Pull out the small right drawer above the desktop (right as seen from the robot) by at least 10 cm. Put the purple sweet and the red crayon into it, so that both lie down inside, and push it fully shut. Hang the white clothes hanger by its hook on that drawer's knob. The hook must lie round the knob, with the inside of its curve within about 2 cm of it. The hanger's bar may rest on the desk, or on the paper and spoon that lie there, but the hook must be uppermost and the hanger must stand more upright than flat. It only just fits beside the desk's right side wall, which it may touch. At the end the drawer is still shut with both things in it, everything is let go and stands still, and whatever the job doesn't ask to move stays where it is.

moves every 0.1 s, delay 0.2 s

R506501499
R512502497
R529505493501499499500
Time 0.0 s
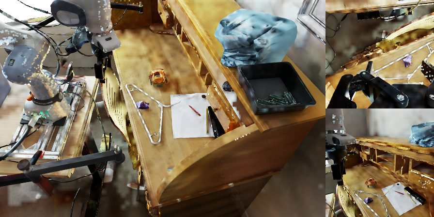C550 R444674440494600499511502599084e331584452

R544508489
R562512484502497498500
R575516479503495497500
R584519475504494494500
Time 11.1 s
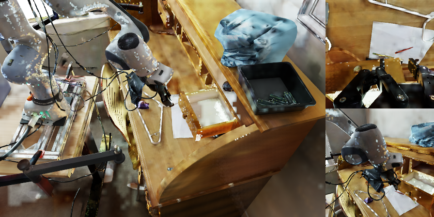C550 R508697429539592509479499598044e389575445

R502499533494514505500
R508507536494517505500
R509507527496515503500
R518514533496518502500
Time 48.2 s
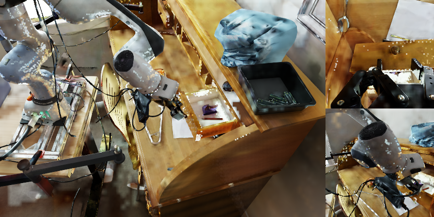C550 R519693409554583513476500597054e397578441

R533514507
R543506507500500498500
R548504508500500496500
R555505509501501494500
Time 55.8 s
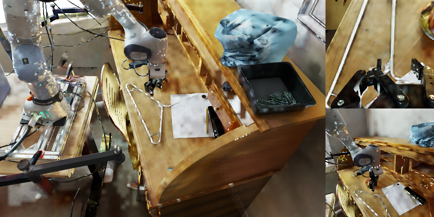C550 R491731474495600505564500577054e410584460

R502502500
R502509501500501500491
R501515502500500500491
R501528504500500500475
R502539505500500499483
R503542505500500499482
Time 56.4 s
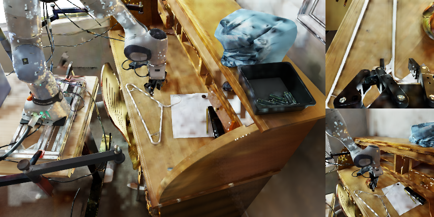C550 R490732474494600504564500577044e411585461

R504540504500500499492
R506532502
R509523502
R510516502
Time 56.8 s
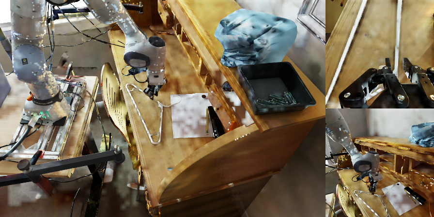C550 R488743475493600504564501577025e417589463

R510512502
R509509502
R509507502
R508505502
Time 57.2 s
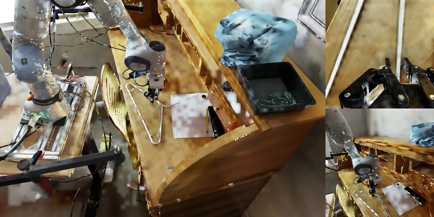C550 R488748475493600504564501577025e421592464

R508504502
R508503502
R508503502
R507503502
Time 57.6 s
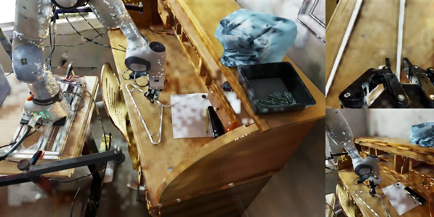C550 R489748475493600504564501577025e421593464

R504503501
R502502501
hold
hold
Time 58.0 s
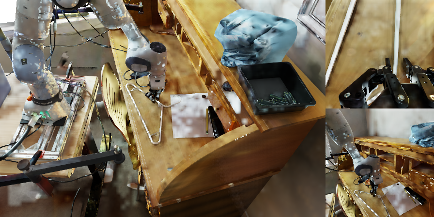C550 R490749475495600505564500577025e422593464

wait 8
R500503500
R500504500
R500504500500500500475
R500504500500500500475
R499502500500500500477
R496500498500500500487e498499500
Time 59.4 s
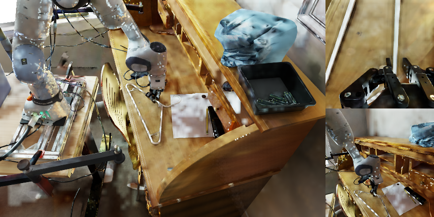C550 R491749475495600505564500577018e422593465

R496500498500500500492
R496500498499500500493
R496500498499500500493
R496500498
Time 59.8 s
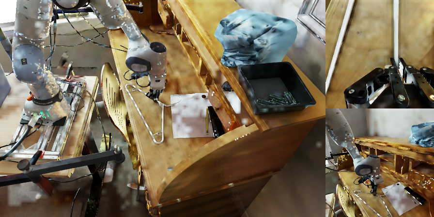C550 R491749475495600505564499577007e422593465

R496500498
R496500498
R496500498
R496494498
R497489498
R497474497
R498460496
R498448496
R495441496
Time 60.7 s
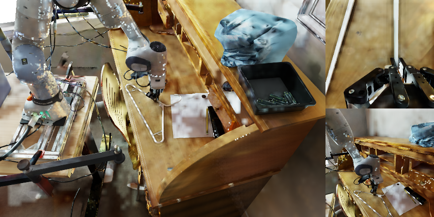C550 R491748475496600504564499577007e421593465

R493446496
R490456495
R488469494
R487479493
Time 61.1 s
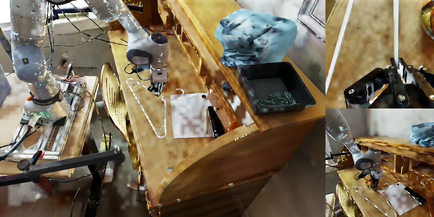C550 R494737476497600505564498577007e416588463

R487485493499501502493
R488487494499501502493
R490487494
R492486495
